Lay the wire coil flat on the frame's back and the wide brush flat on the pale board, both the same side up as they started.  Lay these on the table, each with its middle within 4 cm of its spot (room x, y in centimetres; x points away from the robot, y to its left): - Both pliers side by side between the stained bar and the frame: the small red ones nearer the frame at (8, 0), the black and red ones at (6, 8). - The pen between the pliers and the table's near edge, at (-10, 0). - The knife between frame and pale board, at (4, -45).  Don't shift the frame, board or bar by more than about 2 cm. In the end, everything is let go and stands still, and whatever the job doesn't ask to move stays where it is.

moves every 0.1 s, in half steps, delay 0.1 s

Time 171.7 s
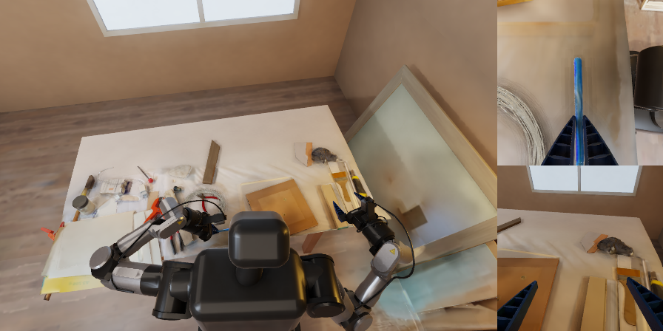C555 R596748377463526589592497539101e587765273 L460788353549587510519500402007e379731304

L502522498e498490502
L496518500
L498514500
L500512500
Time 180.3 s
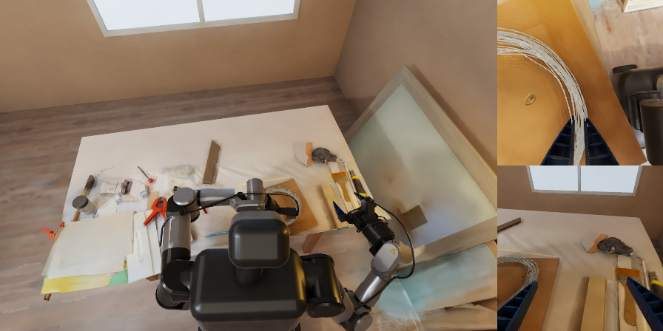C555 R596748377463526589592497539101e587765273 L531788361542591497494500400009e439719353

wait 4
L506506496
L510510493
L510510491
L508508494
L504504496
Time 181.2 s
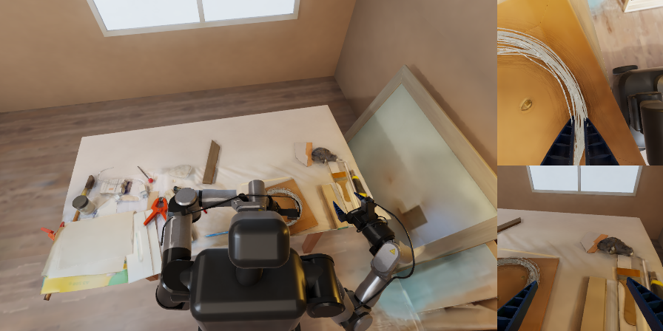C555 R596748377463526589592497539101e587765273 L533789360542591497494500400009e440720353

L502506498
L500510498
L500512498
L500510498
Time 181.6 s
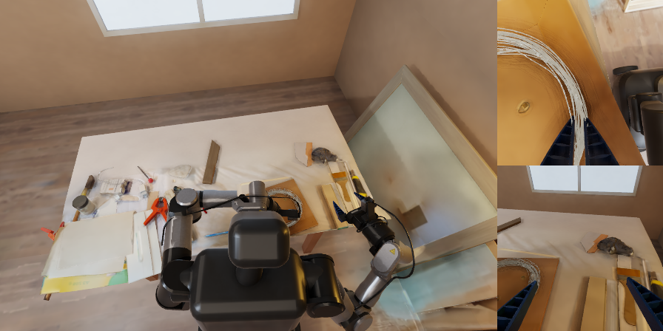C555 R596748377463526589592497539101e587765273 L533791360542591497494500400009e441721353

L502506498
hold
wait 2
L500502498500502500531
L500502498500500500531
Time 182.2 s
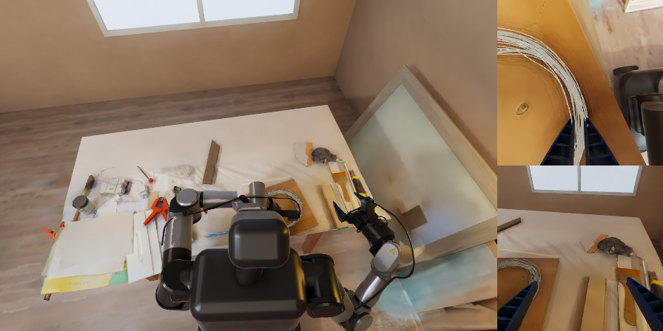C555 R596748377463526589592497539101e587765273 L533791360542591497494500400012e441721353

L500500500500500500522
hold
hold
hold
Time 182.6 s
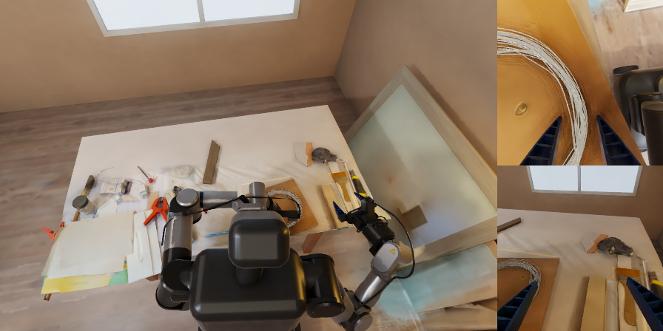C555 R596748377463526589592497539101e587765273 L533792360542591497494500400037e441720353

hold
L500472500
L500444500
L502414504502500498540
L500402504502500500540
L502438504502500500540
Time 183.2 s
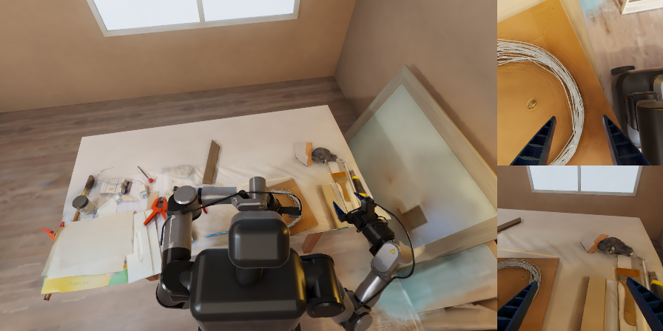C555 R596748377463526589592497539101e587765273 L533777359541591497493499400071e441715354

L502478504502500498529
L498500502500498500517
L498500502500498500506
hold
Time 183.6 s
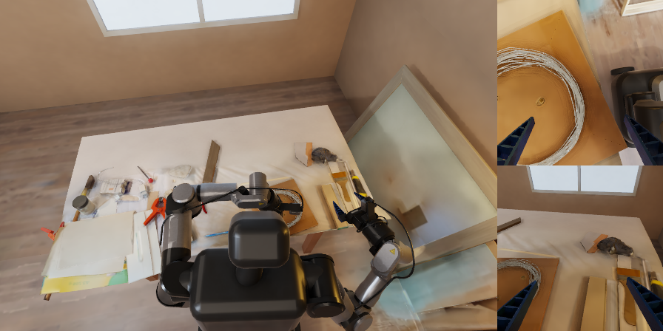C555 R596748377463526589592497539101e587765273 L533774359542591497494500400100e441712354

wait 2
L496502504e498500500
L485506511502504502500e492498500
L471514521506508506500e488494499
L456520534507510510500e482492499
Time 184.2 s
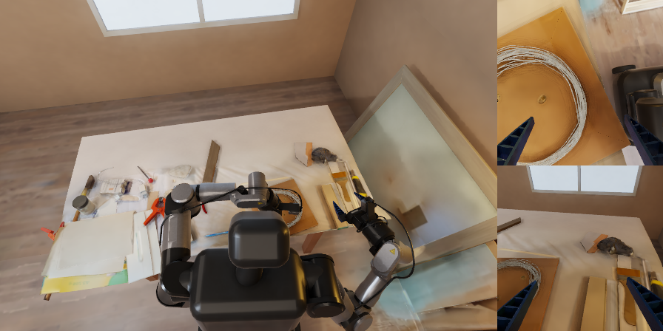C555 R596748377463526589592497539101e587765273 L530776361540592498490502400100e439711354

L442524543509512512500e476488499
L429526551509514512500e470486499
L419526554509516514500e466484496
L407526559511518517500e464482496
